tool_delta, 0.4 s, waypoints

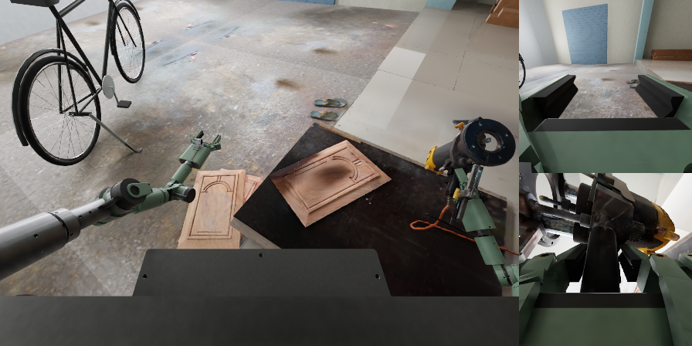R 694 632 488, -9 -28 96, 28 91 29, 41. L -227 703 785, 34 0 94, 94 0 -34, 75. Base. Camera 868, 0 79 62, 100 0 0

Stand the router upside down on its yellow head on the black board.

R497504495498499503459 L500500500 B500500500
